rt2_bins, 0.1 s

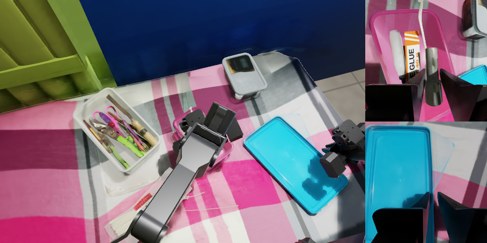R 249 -478 62, 40 16 -90, 36 -93 -1, 14. L 379 -141 84, 42 -29 -86, 5 -94 34, 20. Camera 149 7 771, 40 -12 -91, -28 -96 0

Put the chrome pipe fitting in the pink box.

0 128 128 123 128 128 128 210 128 128 127 128 128 128 255
